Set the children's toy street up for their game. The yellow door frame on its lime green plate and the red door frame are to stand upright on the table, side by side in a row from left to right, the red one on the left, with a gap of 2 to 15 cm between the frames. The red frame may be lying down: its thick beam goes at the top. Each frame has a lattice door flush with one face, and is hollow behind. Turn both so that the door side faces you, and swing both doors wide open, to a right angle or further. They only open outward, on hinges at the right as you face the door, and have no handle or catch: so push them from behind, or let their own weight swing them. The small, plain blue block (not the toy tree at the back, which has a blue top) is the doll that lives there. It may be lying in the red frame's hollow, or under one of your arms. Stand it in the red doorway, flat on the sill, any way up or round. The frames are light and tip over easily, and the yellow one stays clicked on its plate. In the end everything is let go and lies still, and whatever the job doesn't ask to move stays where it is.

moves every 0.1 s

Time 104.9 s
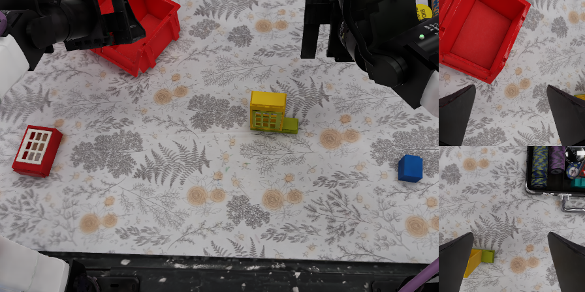C567 R540623346504561579600501495091 L444632363532564570594470484091

R494503496498500501492
R487506493496500501492
R476511486492501502494
R467514482489502504500
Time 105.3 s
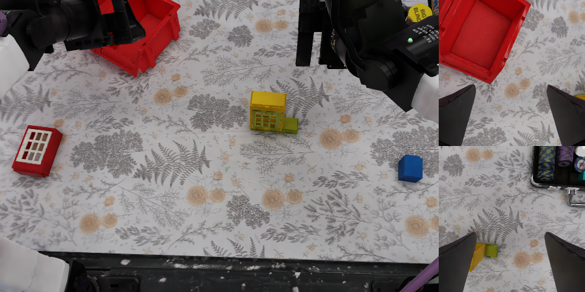C567 R536627343502565576600501497083 L444632363532564570594470484091

R470510484490504504500
R471507484491506505500
R471507482490507505500
R472507483490507504500
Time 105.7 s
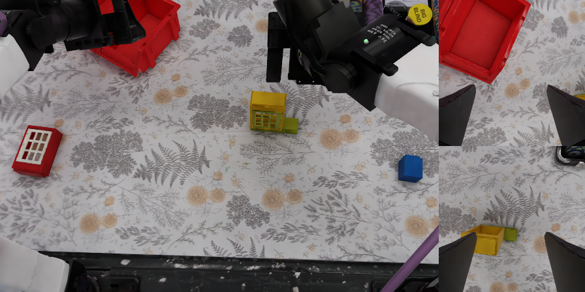C567 R524631338499573568600504497083 L444632363532564570594470484091

R474508484491507504500
R478507485492506503500
R483505488493506503500
R485502491494505503500
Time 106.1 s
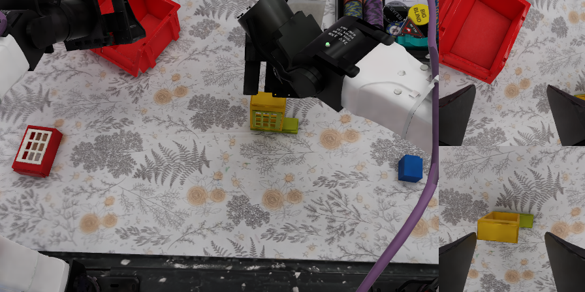C567 R516635333499579562600506494083 L444632363532564570594470484091

R487500493495505503500
R491499495496504502500
R492498496497503502500
R492498496498503502500
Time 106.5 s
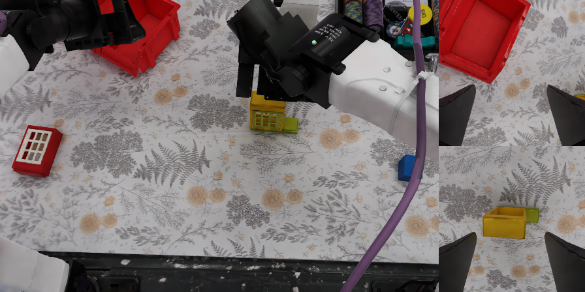C567 R514636332500581558599507491083 L444632363532564570594470484091

R491498496498502502500
R490498496498502502500
R490498497497502502500
R493497498498502502500
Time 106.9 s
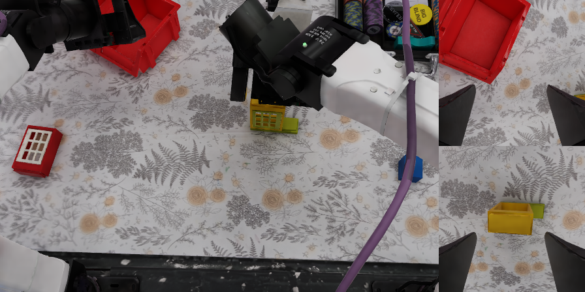C567 R511637330499582557599507491083 L444632363532564570594470484091

R495496500499502502500
R498495500
R498495501
R498495501
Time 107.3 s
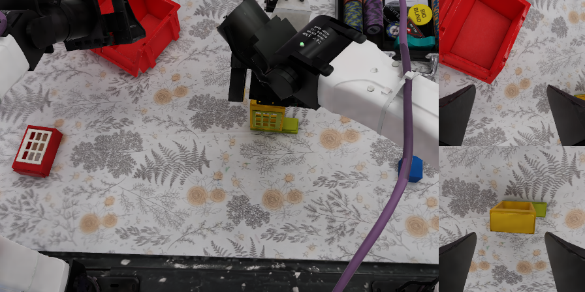C567 R511638330499583556599508490083 L444632363532564570594470484091

R498495501
R498495501
R499497501
hold
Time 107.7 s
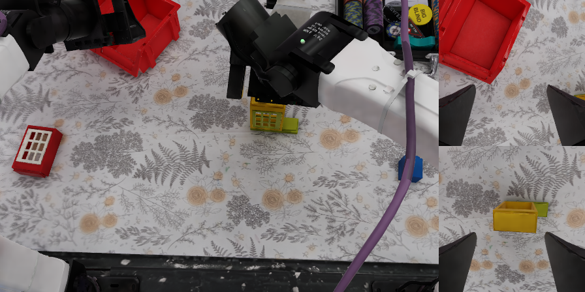C567 R510636330498583556599509489083 L444632363532564570594470484091

hold
hold
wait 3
R500504502499500499500
R500509503498500498500
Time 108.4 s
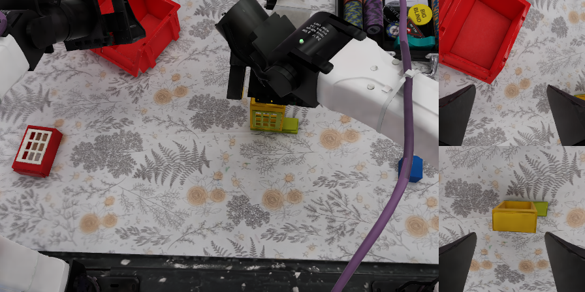C567 R510637330499583556599509489083 L444632363532564570594470484091

R501518505497501496500
R501523505496500496500
R502522505496500496500
R502514504497500497500
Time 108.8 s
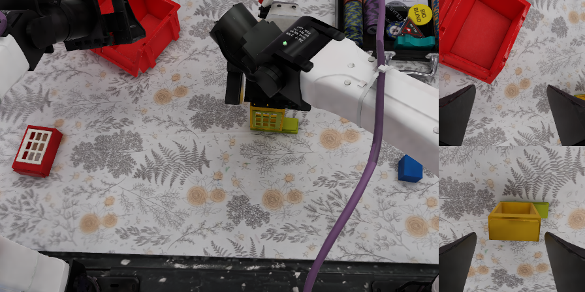C567 R510644331503586552599504489083 L444632363532564570594470484091

R502510505
R502508506499501499500
R503508506499501499500
R503509507498501498500
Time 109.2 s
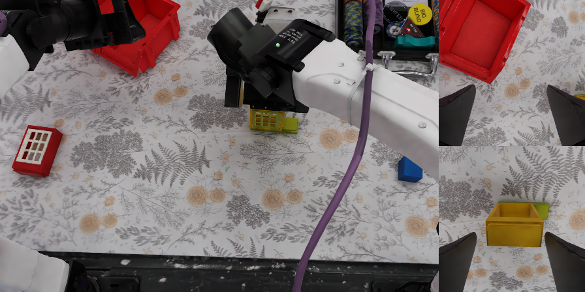C567 R510646331504586550599502489083 L444632363532564570594470484091

R503509508
R503506507
R504505505499501499495
R504505505499501499495
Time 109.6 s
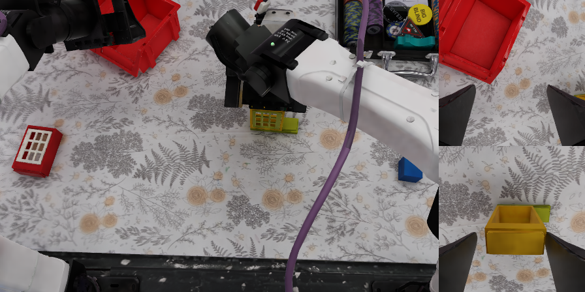C567 R509649332506587549599500488080 L444632363532564570594470484091

R504504505499501499494
R504503504499501499494
R505501504500501500494
R505499503500501500495
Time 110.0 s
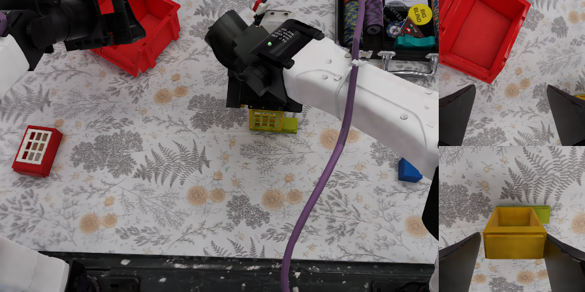C567 R509650332506587548599499488072 L444632363532564570594470484091

R505500503
R504500503
R504500503
R503500502
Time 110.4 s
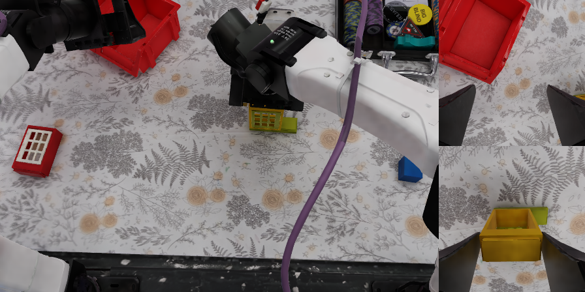C567 R510650333507587548599499487071 L444632363532564570594470484091

hold
hold
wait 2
R499500499500499500495
R499500499500499500495
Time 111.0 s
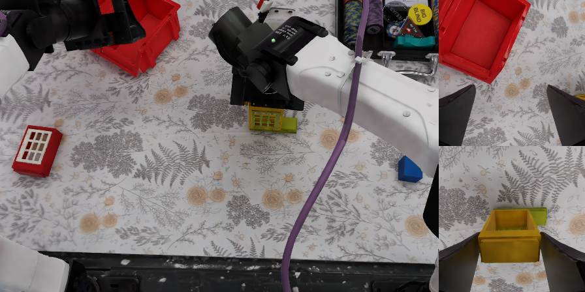C567 R511650333507587548599500486068 L444632363532564570594470484091

R499500499500499500494
R499500499500499500494
R500500499500499500494
R500500499500499500494
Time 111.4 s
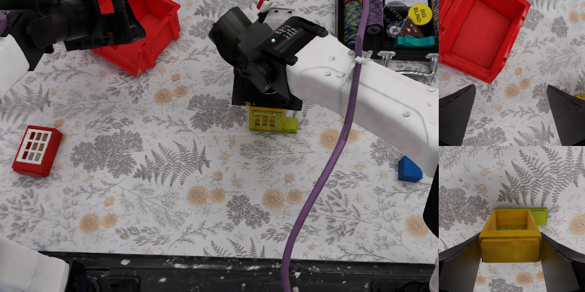C567 R511650333507587548599500487064 L444632363532564570594470484091

R500500499500499500495
R500500500500500500495
R500497499501500500507
R500494500
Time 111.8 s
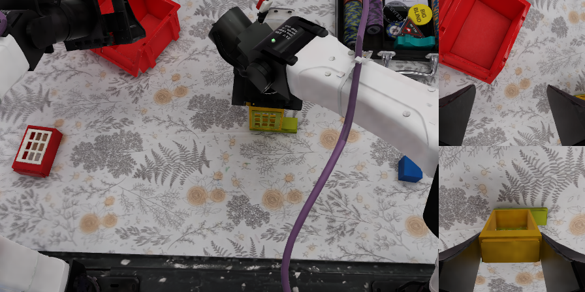C567 R510650333507587548599500487064 L444632363532564570594470484091

R500487500503500502500
R500479500504500504500
R500475500505500505500
R500471500506500505500
R500476500505500504500
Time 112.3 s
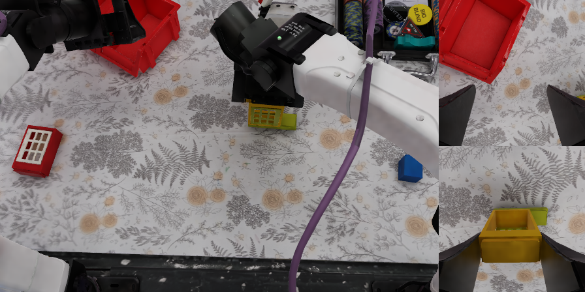C567 R510646333504587550599502487064 L444632363532564570594470484091

R500484500504500503500
R500490500
R500492500
R500492500
R500492500
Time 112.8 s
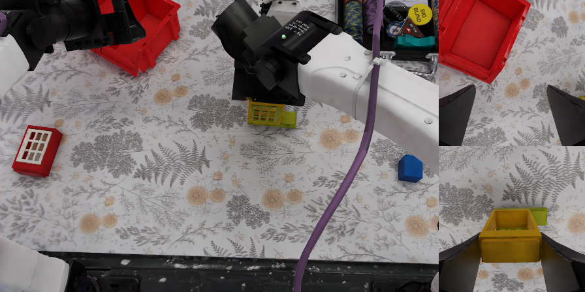C567 R510644333503586551599504487064 L444632363532564570594470484091

R500493500
R500494501
R500497501
hold
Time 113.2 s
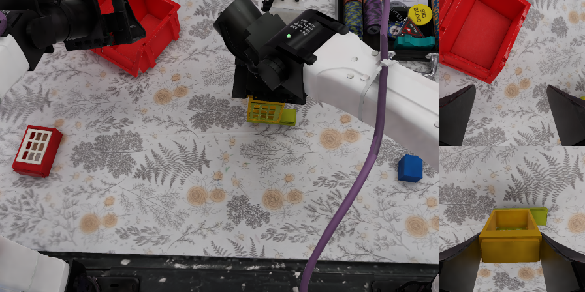C567 R510642333502585553599506488064 L444632363532564570594470484091

hold
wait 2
R501499500502501501500
R501497501505502504500
R502492501511503509500
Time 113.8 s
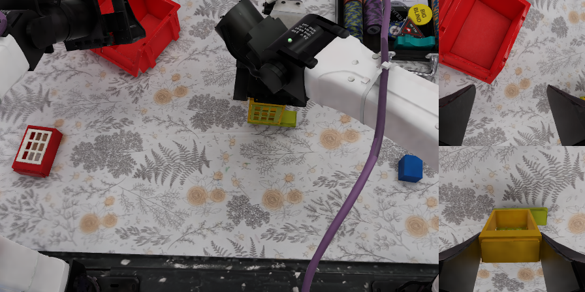C567 R511644332501584554599506488064 L444632363532564570594470484091

R502484504517505513500
R500477507522506517500
R496472513525508520500
R494474515526509522500
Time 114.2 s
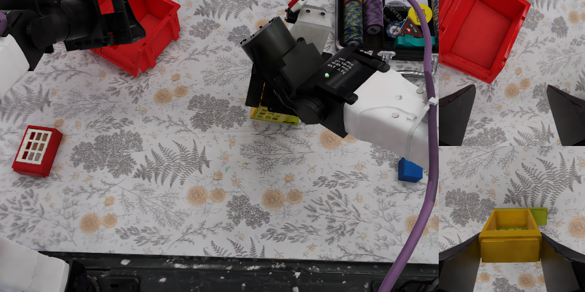C567 R514640331494574567597520487064 L444632363532564570594470484091

R493476516526509523500
R493477516526509523500
R493474516527509524500
R493473517526508523500
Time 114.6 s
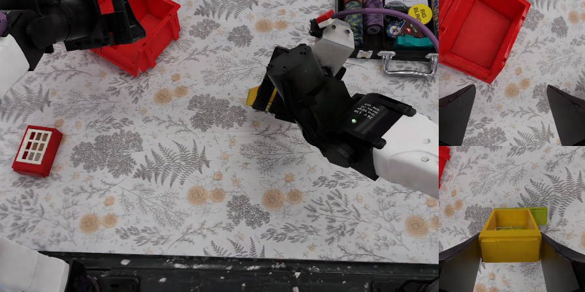C567 R516639331487557581592537488064 L444632363532564570594470484091

R493473516525507522500
R494478515515504514500
R495484513507502507500
R496490511497498499500
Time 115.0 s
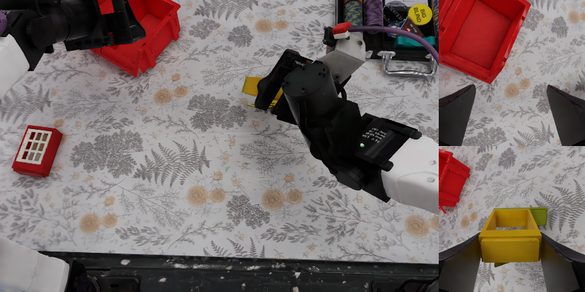C567 R515637332485546588588547491064 L444632363532564570594470484091

R497497508490496492500
R498502508484493487500
R500513505480492483500
R503525499476490480500
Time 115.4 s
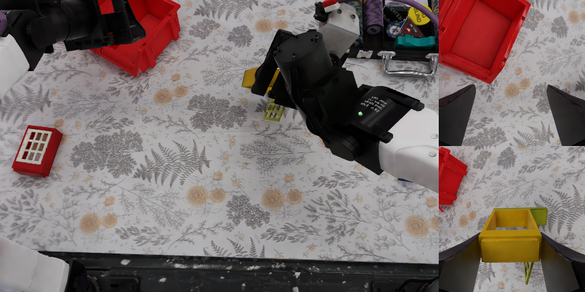C567 R515633336486555582592538490064 L444632363532564570594470484091

R505530495474490479500
R506528494474489478500
R507525494474490479500
R508526493475490480500
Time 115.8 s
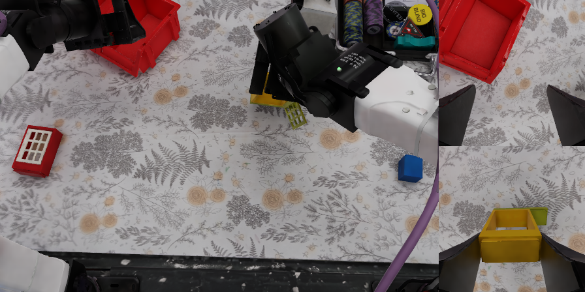C567 R515638336491573568598519492064 L444632363532564570594470484091

R509527492476491481500
R508524491481493485500
R507522492485496489500
R506518493489497493500
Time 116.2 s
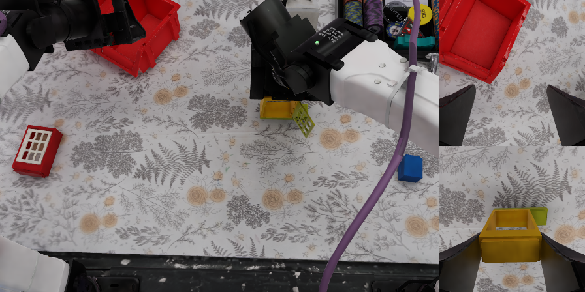C567 R517644335498583555600505496064 L444632363532564570594470484091

R503515497491498495500
R501515500493499496500
R500514501493499497500
R500513501494500497500
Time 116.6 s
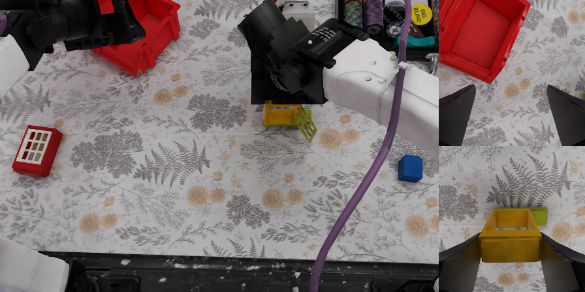C567 R517647334501586551600501497064 L444632363532564570594470484091

R500512502494500498500
R500509502496500499500
R500507502496500499500
R500505502497500499500
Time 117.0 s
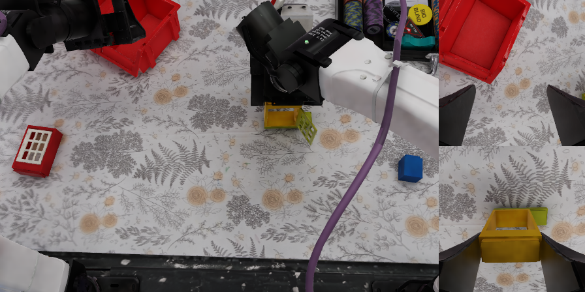C567 R517648333501587550600500498064 L444632363532564570594470484091

R500505502497500499500
R500505502497500499500
R500505502497500499500
R500505502497500500500
R500504501
hold
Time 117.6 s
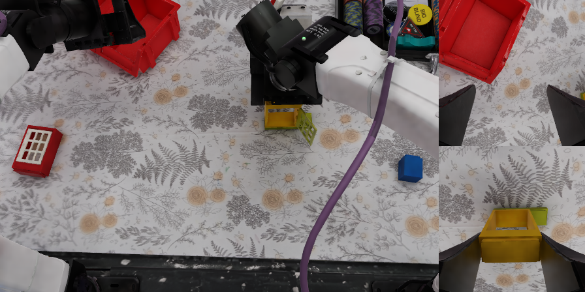C567 R518650334502588548600499497064 L444632363532564570594470484091

hold
hold
hold
hold
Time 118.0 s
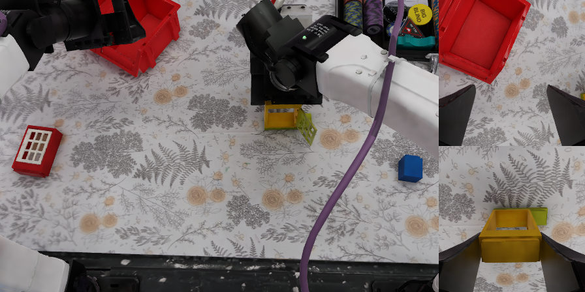C567 R517650334501588548600500498064 L444632363532564570594470484091

R500500500500500500527
R500500501500500500527
R500500500500500500521
hold
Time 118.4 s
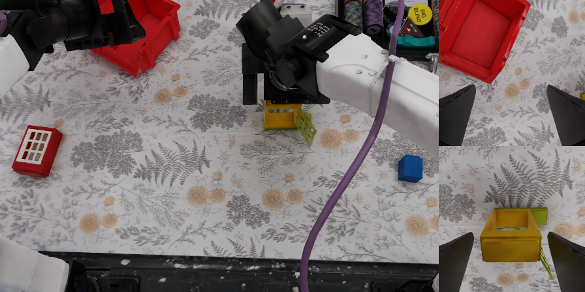C567 R517649334501588548600500498090 L444632363532564570594470484091

hold
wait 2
R500498499 L493503493501500502492
R500494498501500501500 L486506486502499503492
R500488496502500502500 L478510476503499506494
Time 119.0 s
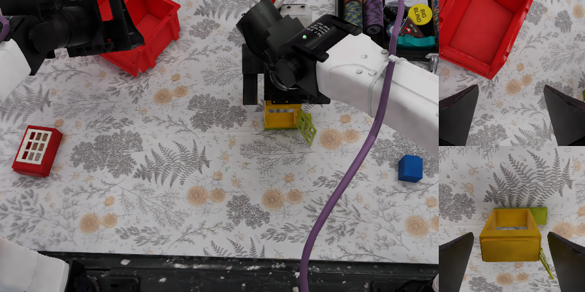C567 R517649334501588548600500498090 L443636359531567567594470486083

R500482495504499503500 L470504472506499508500
R500476493505499504500 L467496473510499510500
R500476493505499504500 L475491485511500509500
R500472491506499505500 L476495485511501510500
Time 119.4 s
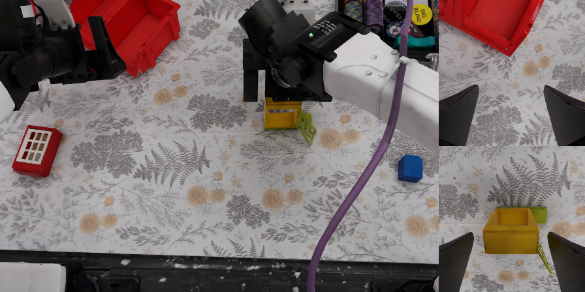C567 R517645334499586550600502498090 L434639350525567570596476488083

R500473488506498505500 L474499484510501510500
R500472486506498505500 L469505476509501511500
R500477487505498504500 L473499482509500509500
R500481489504498503500 L475497483510501510500
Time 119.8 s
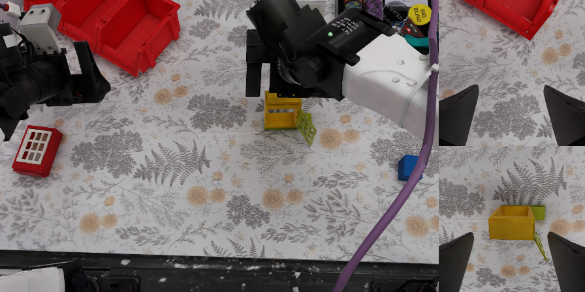C567 R518638333495583555600507498090 L425642342519567572598483490083

R500486490503499502500 L475498483510502510500
R501488490502499502500 L471504476509502511500
R501489490502499502500 L476501482508502509500
R501484491502498501500 L477500483509503510500
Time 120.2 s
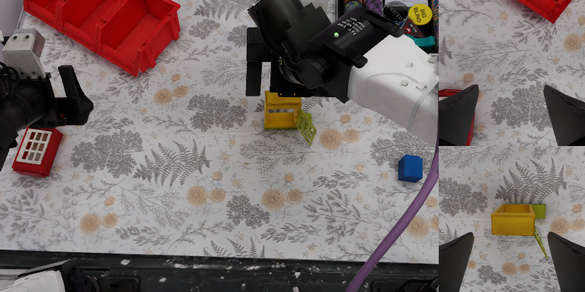C567 R518636332494582556600508499090 L417645334512565575599491492083

R500480492501496501500 L478500482509504510500
R500477492501495500500 L474505476509504510500
R498476495502495501500 L478502481508503509500
R497467495502493501500 L479501483508504509500
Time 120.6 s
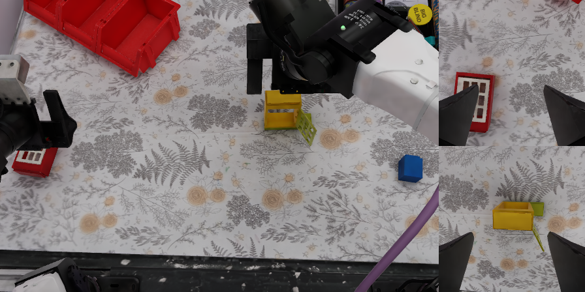C567 R518632331493583556600507502090 L408648326506562578600498494083

R498460494500491500500 L479502482508505510500
R498452494500489499500 L475506476508505511500
R499463494500490499500 L480504481507504510500
R502481493497492496500 L483502484507506510500
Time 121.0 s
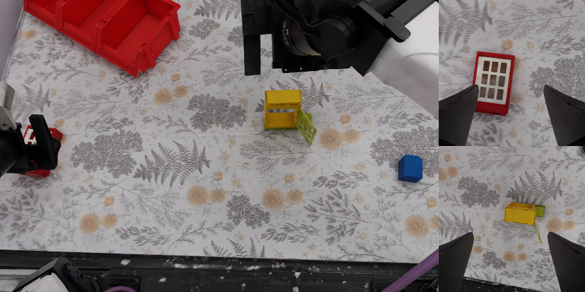C567 R516617331486580558599509511090 L400651318500560580600505496083

R504496492495494495500 L485501487507506509500
R503495494496495496500 L484503485506506509500
R502493496497496498500 L485503486506505508500
R502491497499497499500 L490501490506506508500
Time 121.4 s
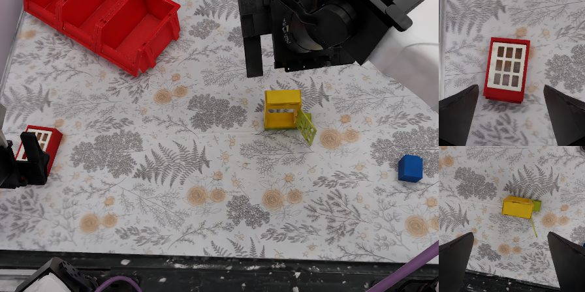C567 R516615330487583554599506515090 L394654313497558582599511496083

R502493499 L495499495505506506500
R502497499 L497498497505506506500
L497497499505506505500
L497499497504505505500
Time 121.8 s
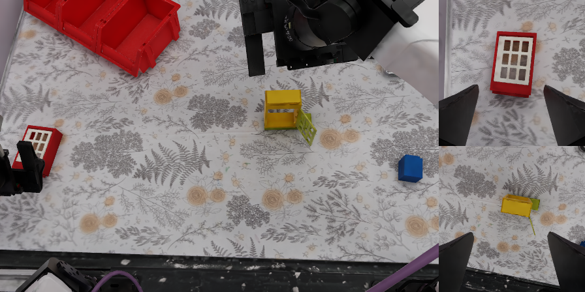C567 R517614330487583554599505516090 L391654310496556583599514495083

L496499497504504504500
L497499497504505504500
L497499497504504504500
L499499499504504504500
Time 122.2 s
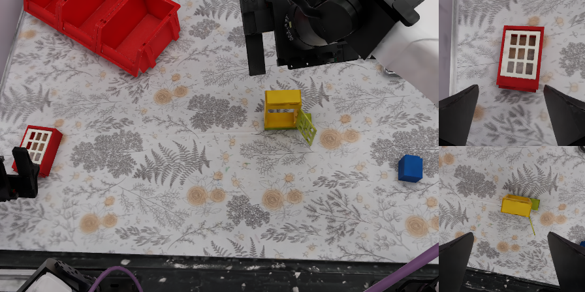C567 R517614330486583554598505517090 L389655308495555583599516496083

L502499501503505503500
L503498502503505503500
L502497503503504502500
L502497503503504502500
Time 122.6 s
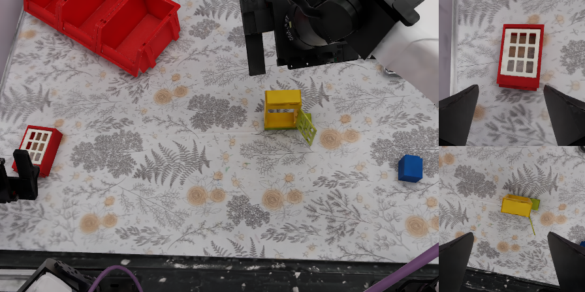C567 R517614330486583554598505517090 L389655308495554584598517494083

L502497503503503502500
L502498502502503501500
L502499501
hold
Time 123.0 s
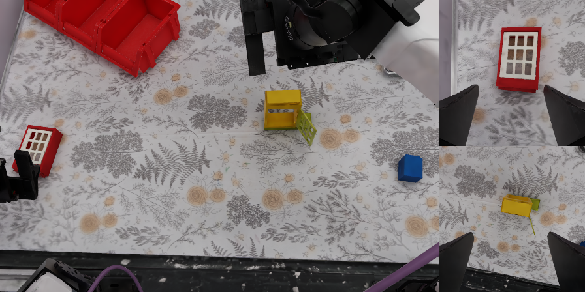C567 R517614330486583554598505517090 L390655309497553585598518492083

hold
hold
hold
L500502501
L500504502499500498500
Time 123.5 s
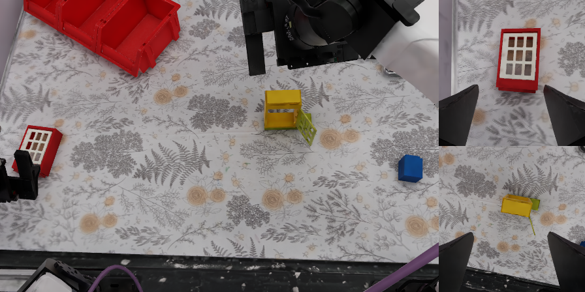C567 R517614330486583554598505517090 L390654309497552585598518492083

L500508503497500496500
L499512505496500494500
L499515507494501493500
L499513509494501493500
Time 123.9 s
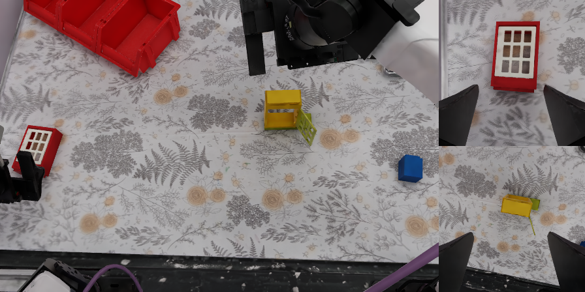C567 R517614330486583554598505517090 L390660309501557582599512491083

L498511513494502493500
L496507515495502494500
L495505515496502496500
L495504513496501496500
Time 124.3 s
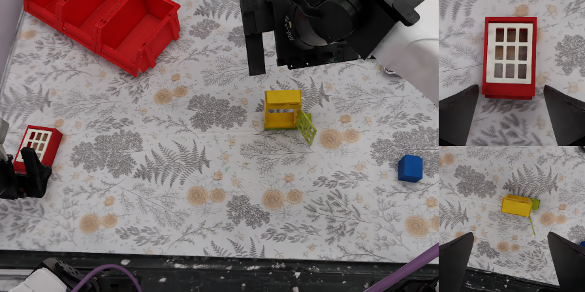C567 R517614330486583554598505517090 L391664311508561579599504487083

L496503512497501497500
L496502511497501497500
L496502511497501497500
L497501510497501498500
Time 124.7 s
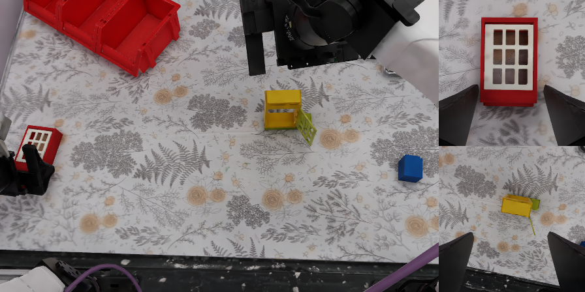C567 R517614330486583554598505517090 L391667313511563577599500485083

L497501510498501498495
L498501508498500498495
L497500507498500499494
L496497507499500499494
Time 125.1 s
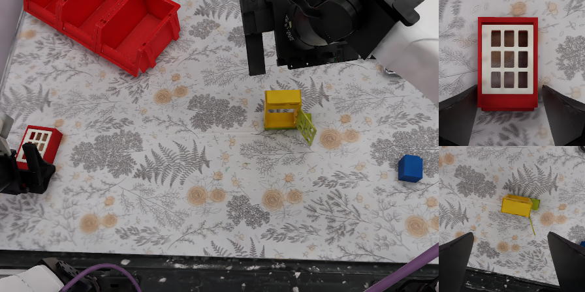C567 R517614330486583554598505517090 L391668313513564575599498484078

L496495507499499500494
L496496507499499500495
L497497506
L497498504
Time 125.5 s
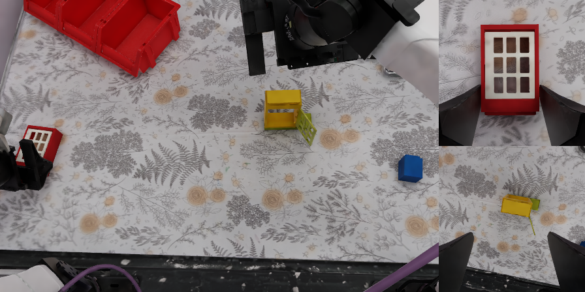C567 R517614330486583554598505517090 L391667315514564576599499483071

L497499501
hold
L500502498
L501502498
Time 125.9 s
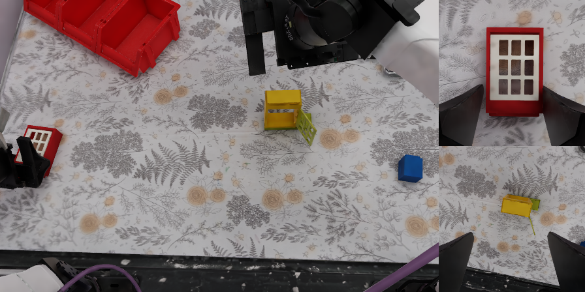C567 R517614330486583554598505517090 L390667316512564576599499484071

L502502498
L502502499
L502501499
hold
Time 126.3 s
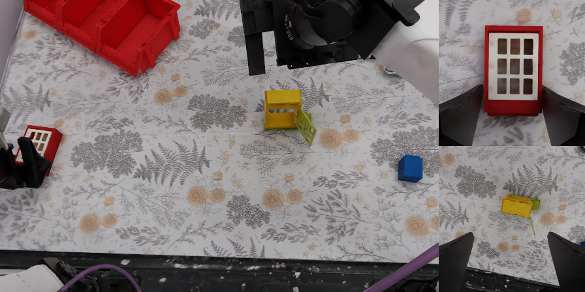C567 R517614330486583554598505517090 L390667315513565575599499485071

hold
hold
L500500500500500500495
L500500500501500500495
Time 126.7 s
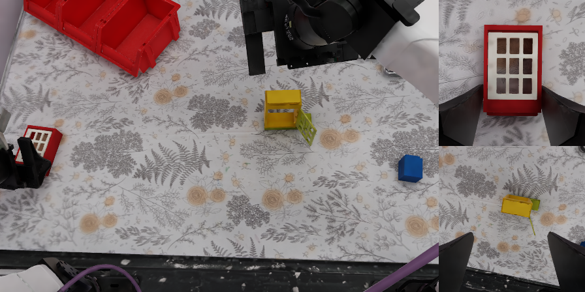C567 R517614330486583554598505517090 L390667315513565575599498485068

L500500500500500500494
L500500500500500500494
L500500500500500500494
L500500500500500500494
